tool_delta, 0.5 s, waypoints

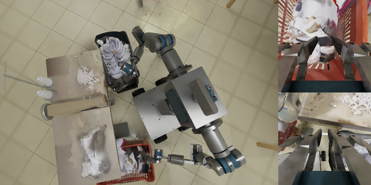R -227 1345 245, -53 83 -19, -36 -1 93, 20. L -17 1595 -393, -47 88 -9, -16 1 99, 46. Base. Camera 1394, 0 99 16, 100 0 0

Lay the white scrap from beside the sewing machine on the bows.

R524532517504499493480 L519495461500500500502 B500500500
